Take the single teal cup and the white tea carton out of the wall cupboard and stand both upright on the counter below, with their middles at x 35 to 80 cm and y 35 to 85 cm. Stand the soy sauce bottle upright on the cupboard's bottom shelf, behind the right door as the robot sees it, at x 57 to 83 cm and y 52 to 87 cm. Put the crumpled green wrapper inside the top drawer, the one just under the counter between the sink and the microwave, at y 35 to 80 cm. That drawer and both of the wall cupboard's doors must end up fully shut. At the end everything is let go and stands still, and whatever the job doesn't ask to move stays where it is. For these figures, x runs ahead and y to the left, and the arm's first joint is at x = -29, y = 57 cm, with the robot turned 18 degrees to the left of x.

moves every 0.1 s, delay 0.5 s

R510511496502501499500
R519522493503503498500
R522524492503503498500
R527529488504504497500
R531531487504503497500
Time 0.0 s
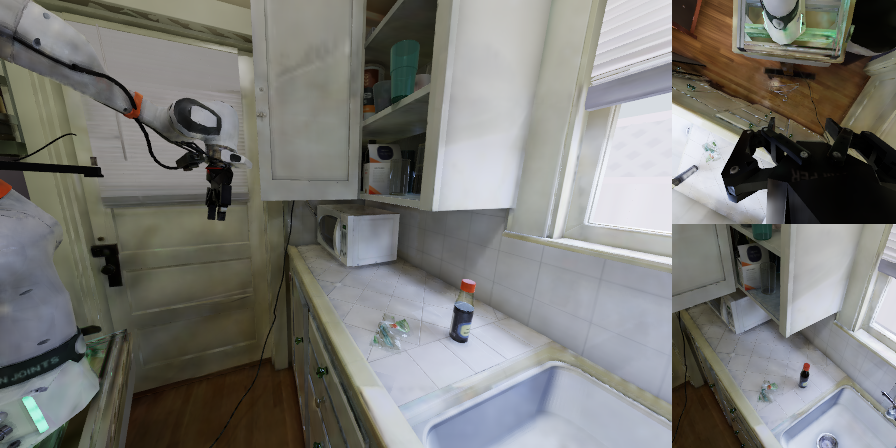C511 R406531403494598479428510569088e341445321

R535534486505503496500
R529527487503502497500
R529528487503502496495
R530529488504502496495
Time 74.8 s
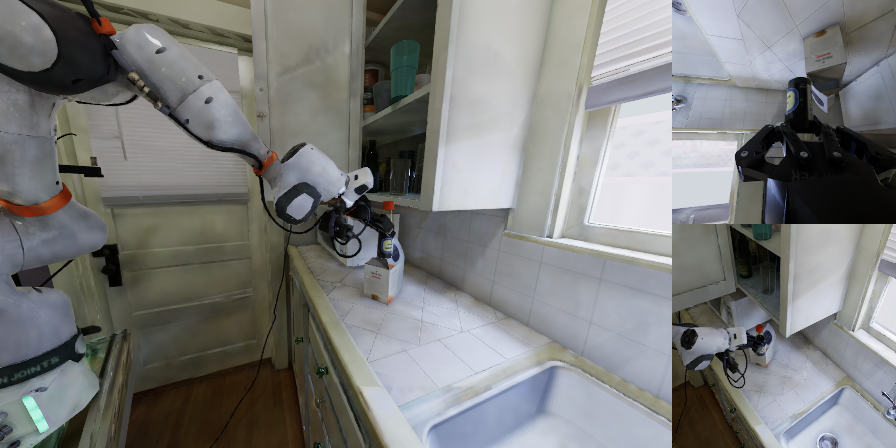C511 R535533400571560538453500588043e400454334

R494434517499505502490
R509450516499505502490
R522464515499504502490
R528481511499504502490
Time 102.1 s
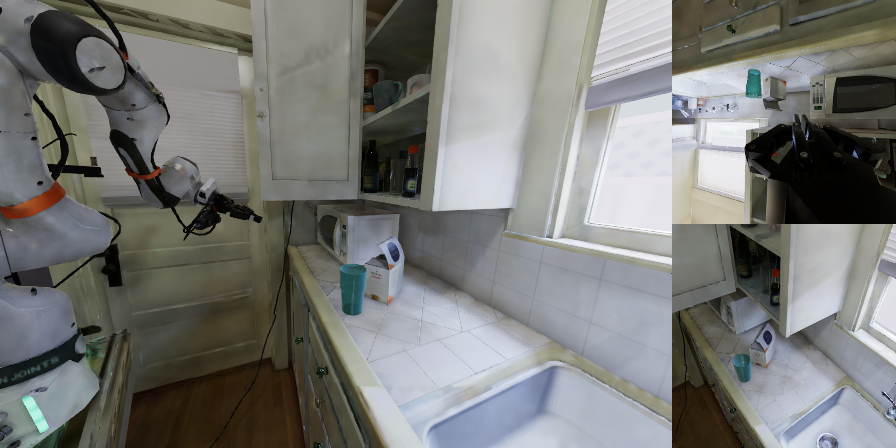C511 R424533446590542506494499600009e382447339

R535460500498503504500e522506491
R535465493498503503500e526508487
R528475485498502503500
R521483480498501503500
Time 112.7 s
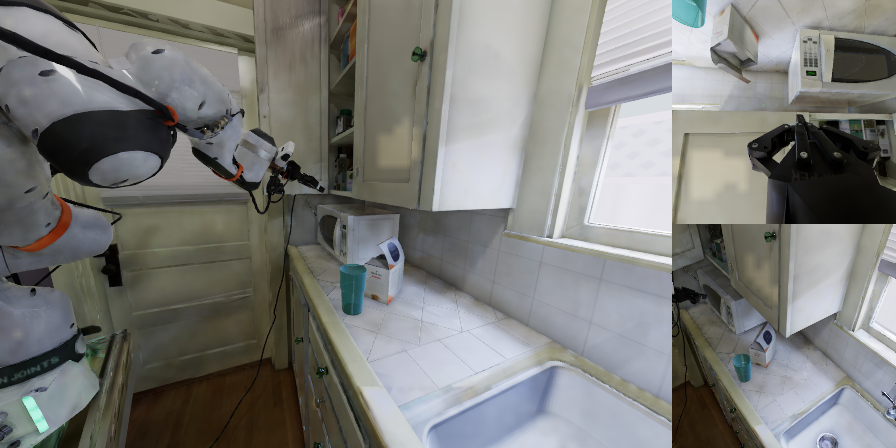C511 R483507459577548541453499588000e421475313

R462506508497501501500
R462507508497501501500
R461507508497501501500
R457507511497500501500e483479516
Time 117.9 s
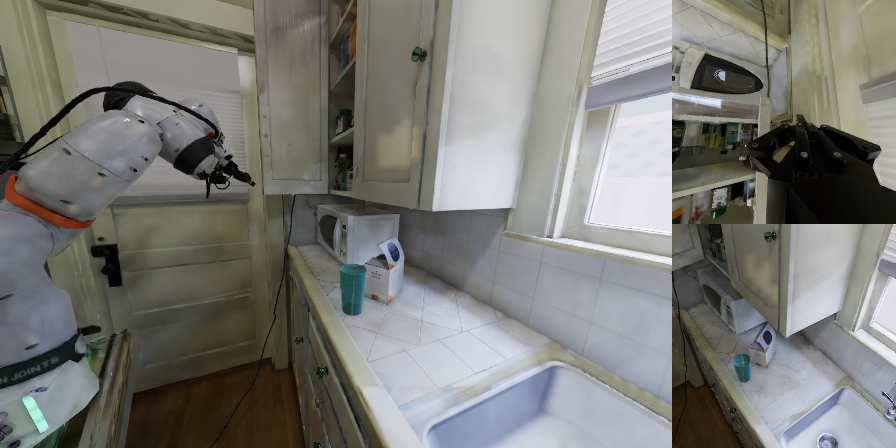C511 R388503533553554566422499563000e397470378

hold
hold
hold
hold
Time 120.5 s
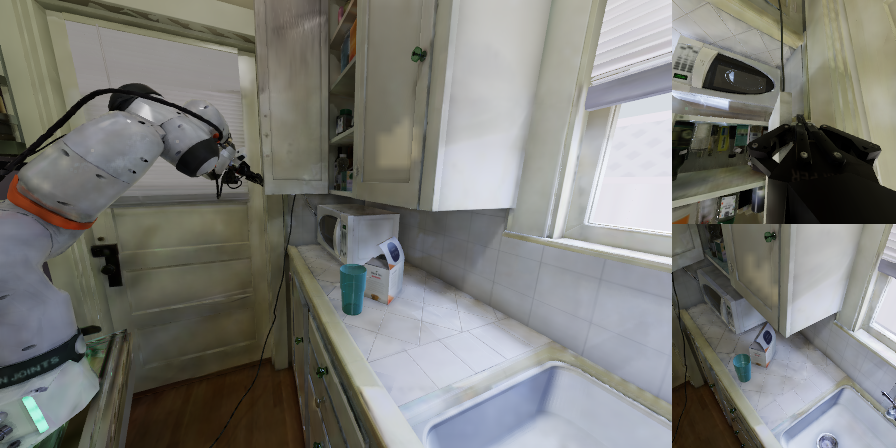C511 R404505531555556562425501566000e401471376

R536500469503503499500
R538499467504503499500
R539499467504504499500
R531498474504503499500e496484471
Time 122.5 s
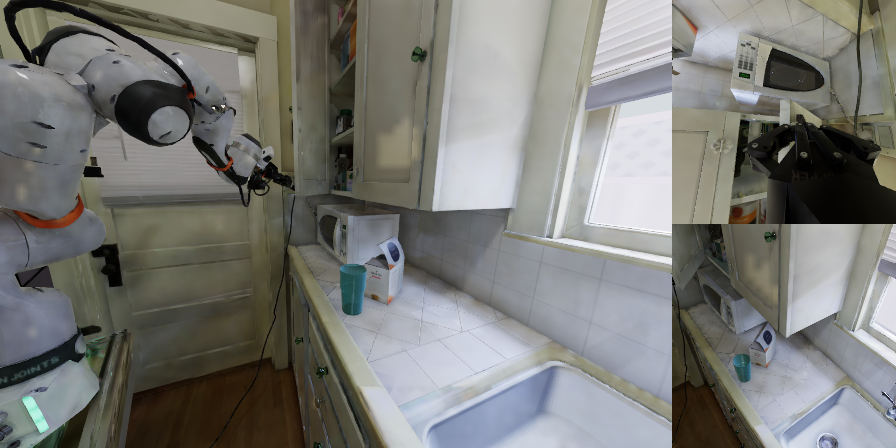C511 R451507498565551557433503574000e408461344

R541491514505500498500
R546492517505501499500
R537494518505500499500
R539496521505499499500
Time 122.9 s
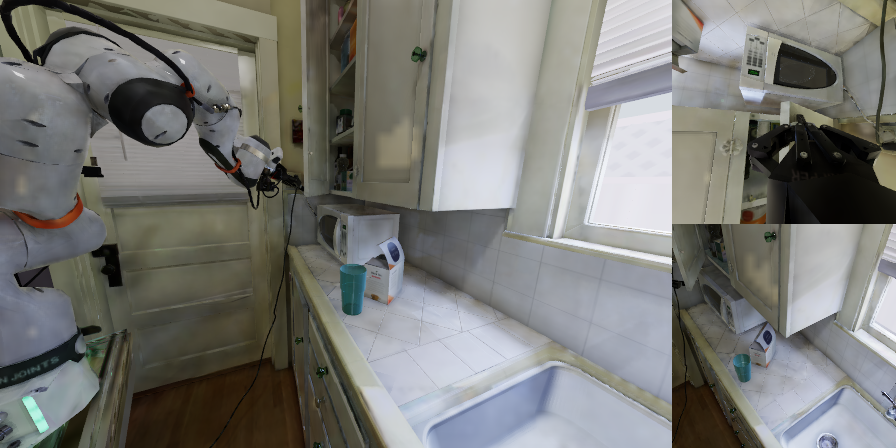C511 R462507495567549555435503576000e409462343

R541498523504499499500
R547498525504499498500e519528527
R539499524504499499500e516525524
R540500526504499498500
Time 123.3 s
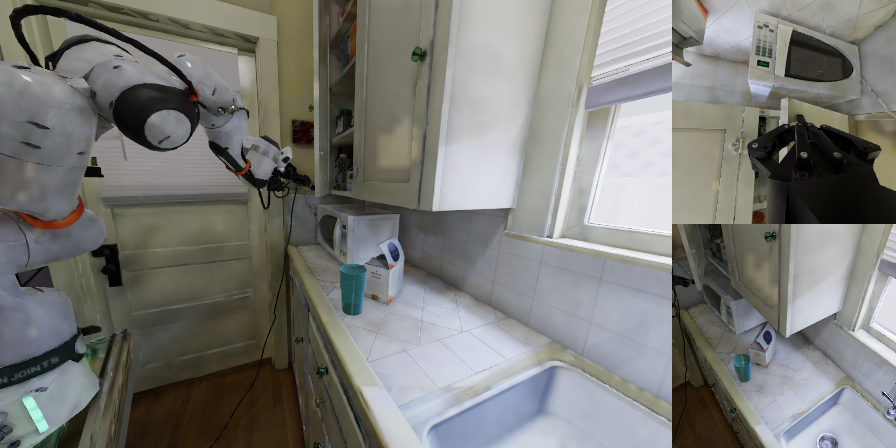C511 R473505494571547553439503579000e411464344

R539500528503499498500
R539500529503499498500
R537502529503499498500
R533504527503499498500
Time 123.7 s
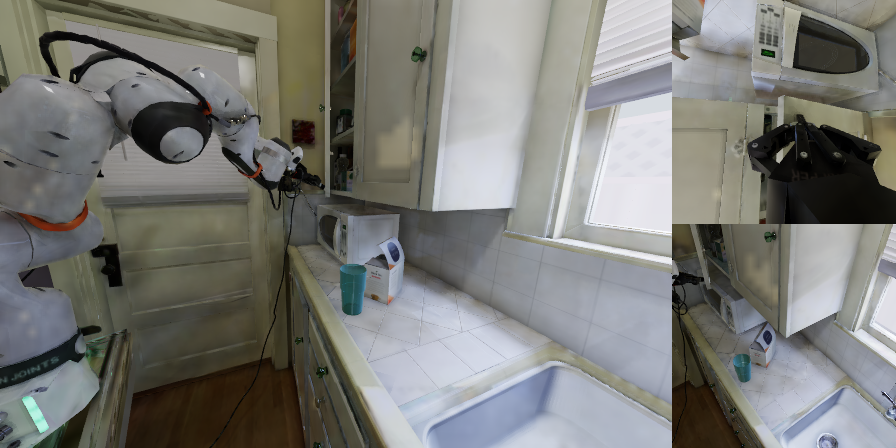C511 R485505496572545552441502580000e415468348

R529505525503499498500
R521506522
R518506520
R515506519
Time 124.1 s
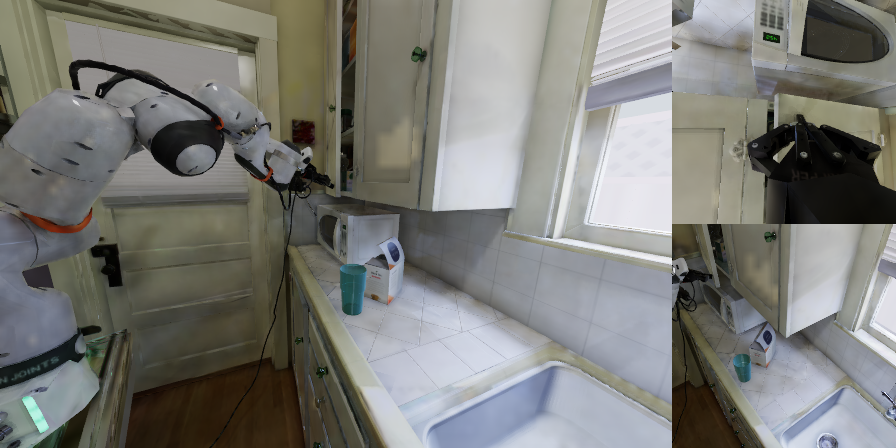C511 R495504499574543552442501582000e418473353

R514505518
R513506517
R512506516501499499500
R511507515
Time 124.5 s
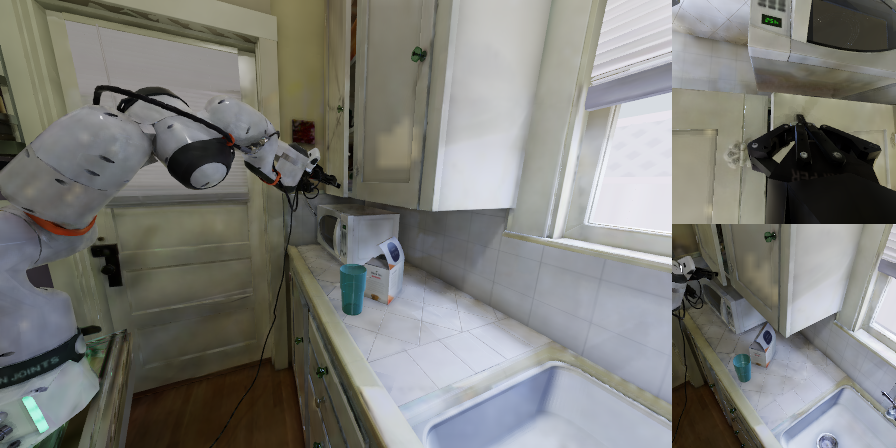C511 R501503503575542551443501582000e420478357

R511507515
R510508514
R510509514
R509509513
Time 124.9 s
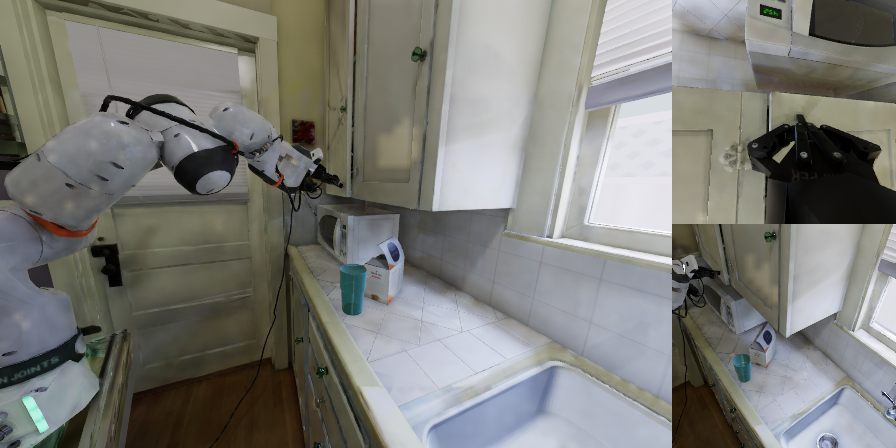C511 R504503504575542551443500582000e421481360

R507509512
R506509511
R505509511
R504509510
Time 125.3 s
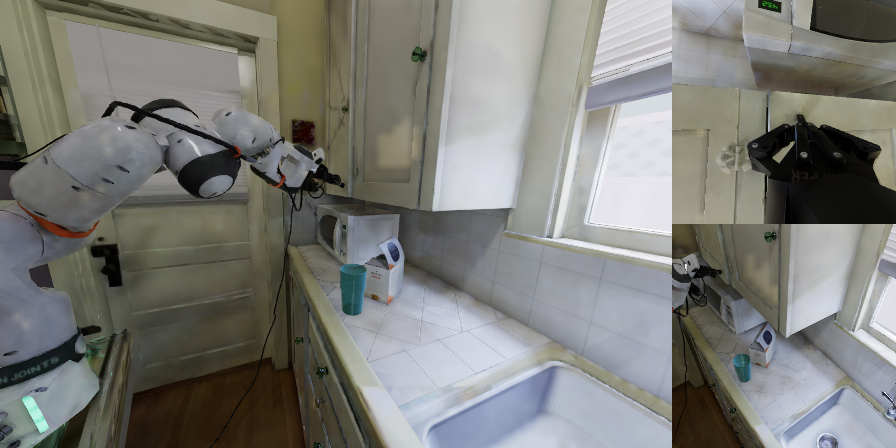C511 R506503505575541551444500583000e421482361

R504509510
R503508510
R503506507
R503502504
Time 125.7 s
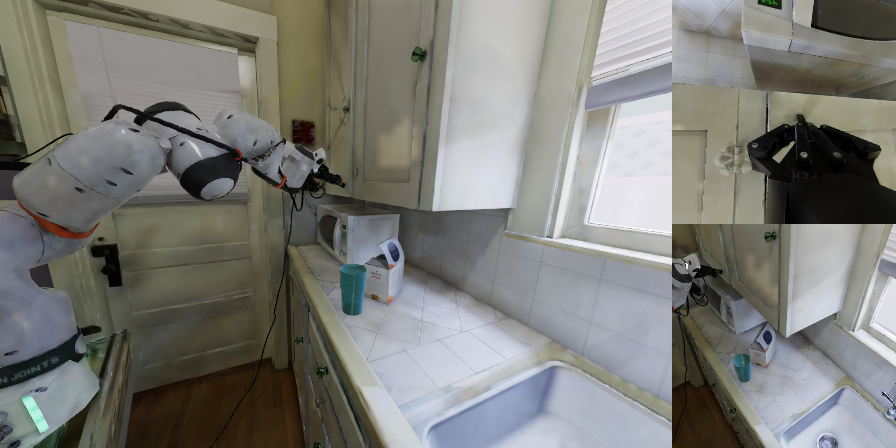C511 R507503506575541551444500583000e421484362

R502499501
R502497499
R502497498
R502497498
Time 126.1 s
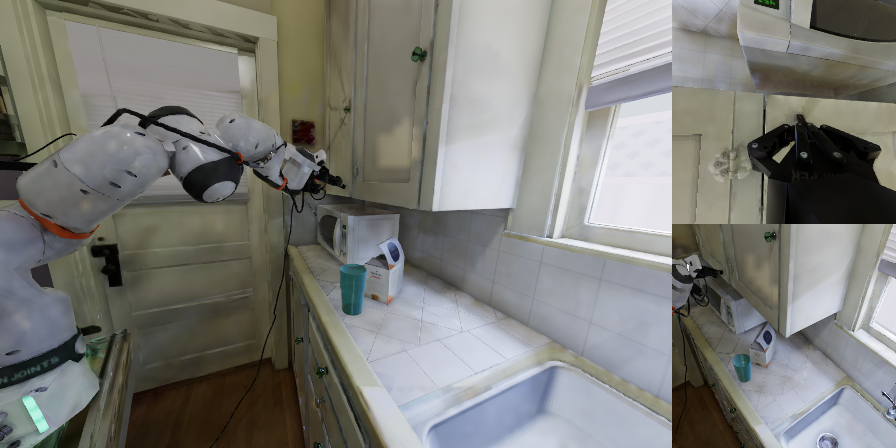C511 R507505508575541552443500582000e422485364

R502497498
R502497498
R502497498
R502497498
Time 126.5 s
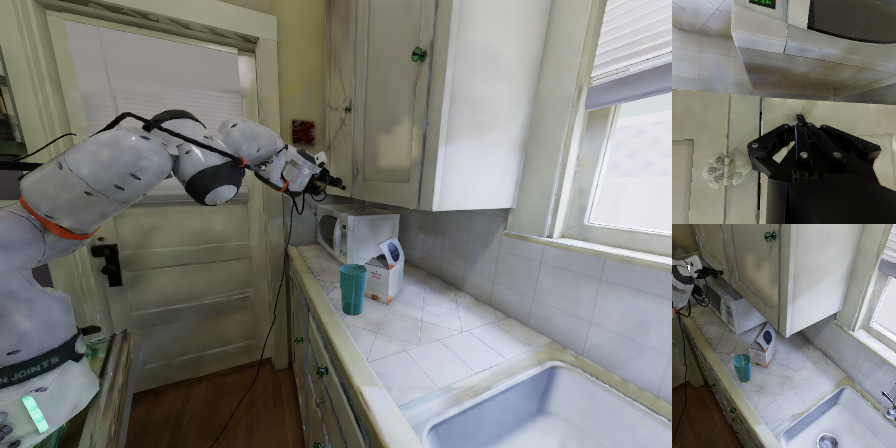C511 R507506509575541553442500582000e422486365

R502497498
R502497498
R492496490500501499514
R481496483500501499507
R471494474500501499538
R464495468500501500530
R462499470499501501530
R461503472499501501540
R463507475498501501540
R466509477498501501538
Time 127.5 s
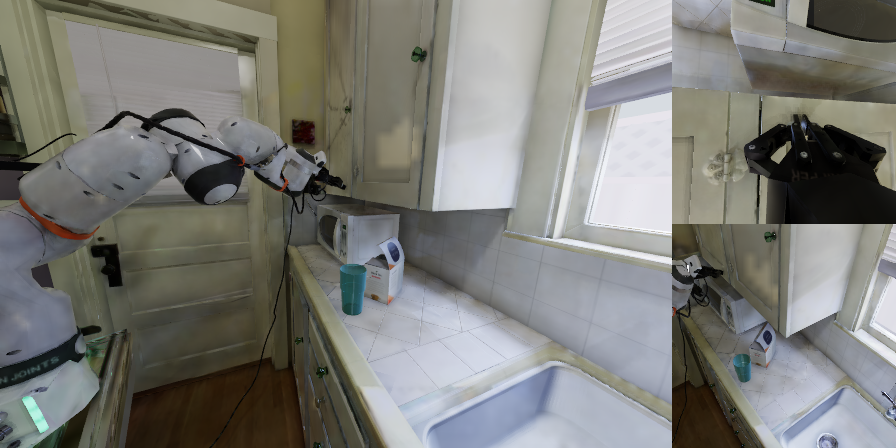C511 R507504508575540553442500581011e422485364

R469510478498501502529
R472510480498501502520
R476511483498501502512e484476486
R477511484499501502517e484478488
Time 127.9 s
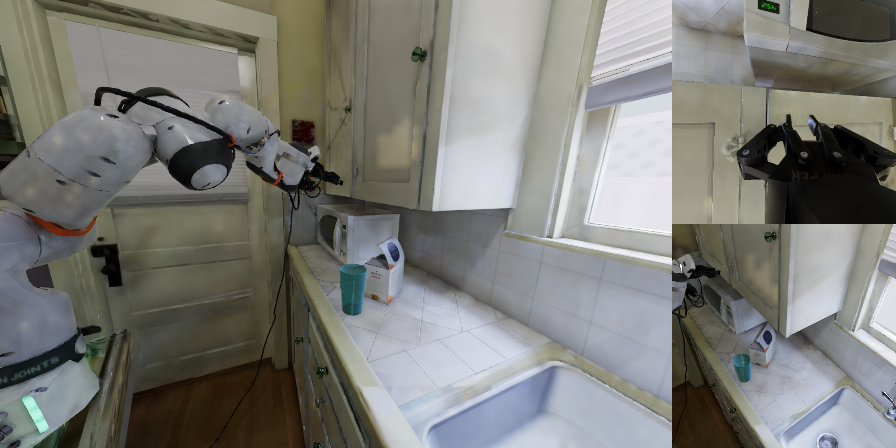C511 R501500503575538554442500582041e420478357

R477511485499502503514
R478511484498502503514
R478512484498502503507
R480512485498501503500
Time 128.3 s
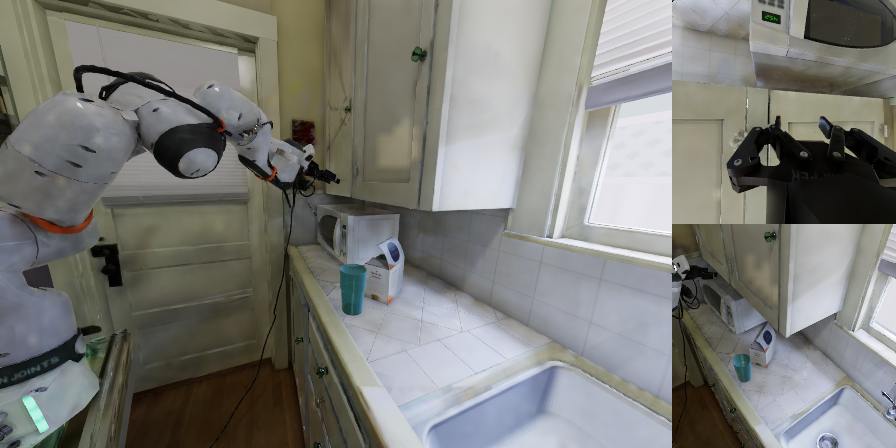C511 R496499499576538554442501581072e418473352

R482513487499501503500
R483514489499501503500
R484514490499501504500
R484514491499501504500
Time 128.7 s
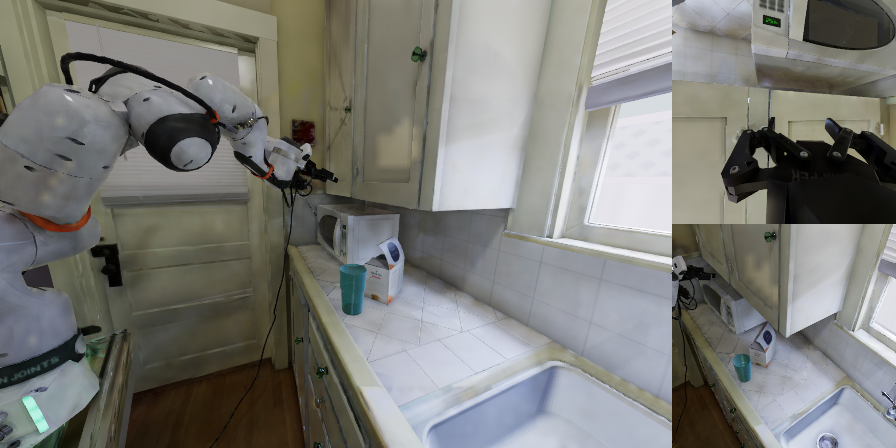C511 R494498498576537554442501581088e416470351

R485513491499501503500
R486512492498501503500
R488510494
R491508497
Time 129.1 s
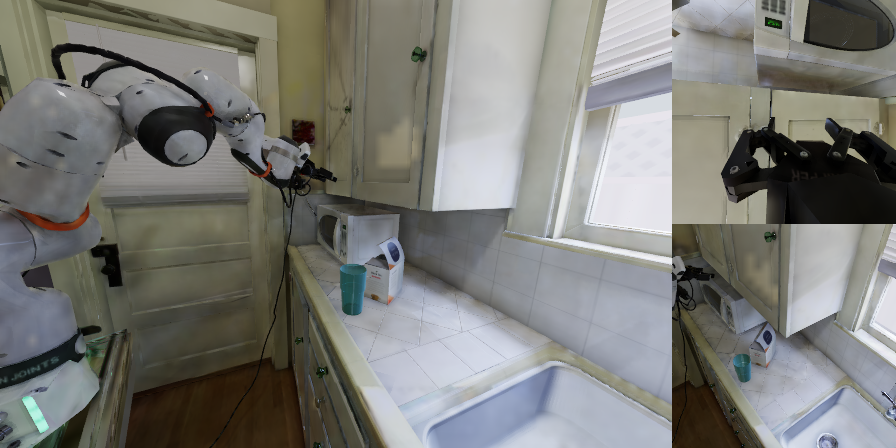C511 R493498497576537553442501582088e415468350

R495504499
R499502501
hold
R502500501
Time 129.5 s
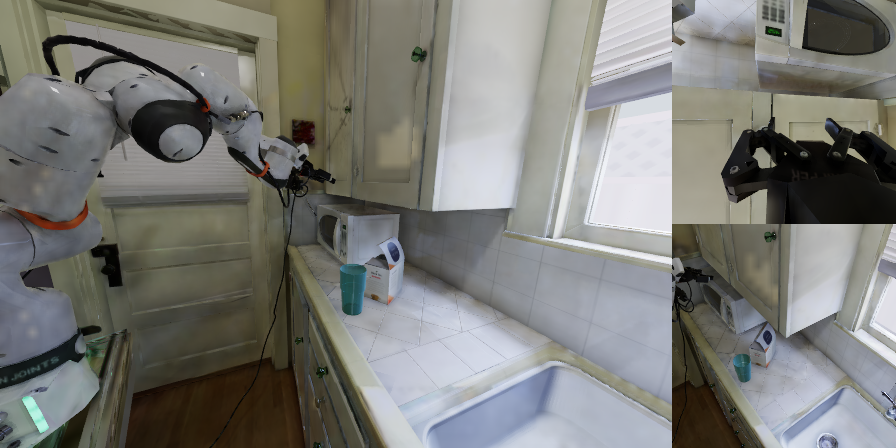C511 R491499495576539553443500582088e413467349

R502499501
R502500502
R502499502
R502499502
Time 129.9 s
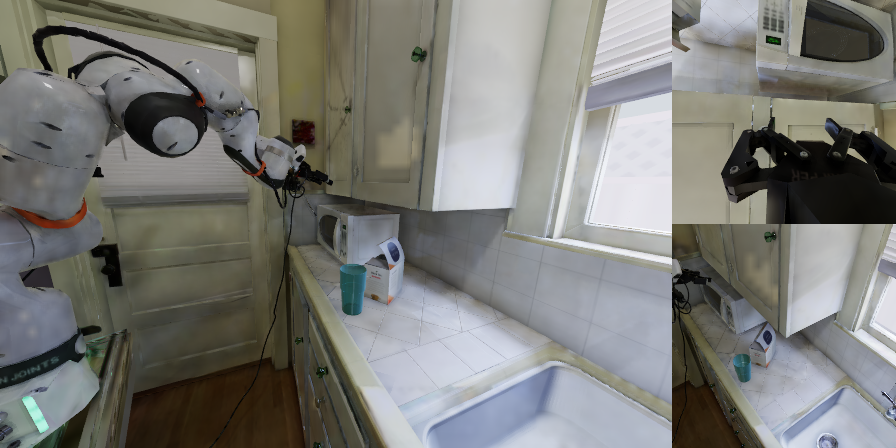C511 R488501494575540552443500582088e412465348

R502499502
R502499502
R501500502
R501500502
R500501503
R500501503
R500501503
R500501502
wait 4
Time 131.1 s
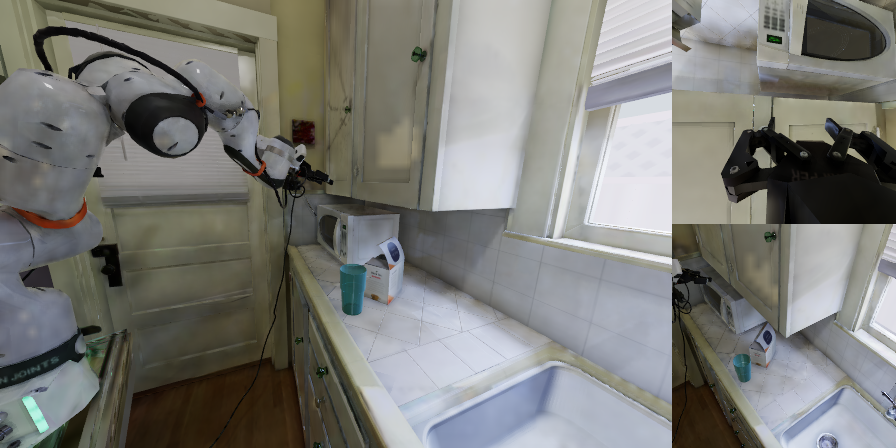C511 R489501494576540552443500582088e412466348

hold
hold
hold
hold
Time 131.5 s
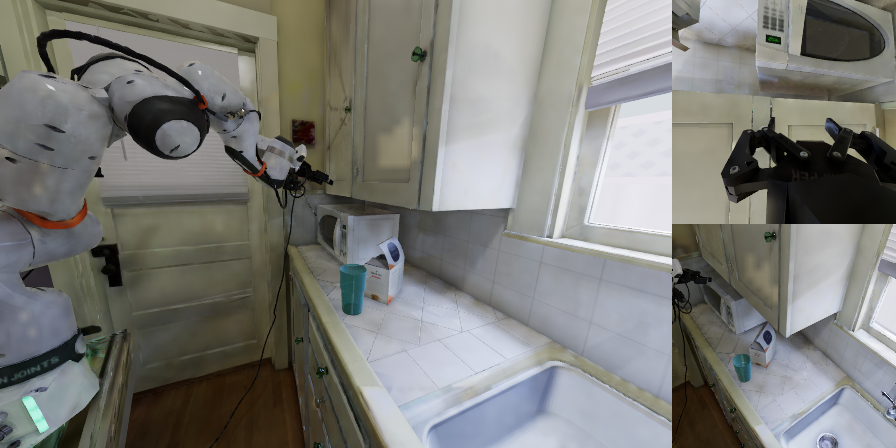C511 R489501495575540552443500582088e413466348

done
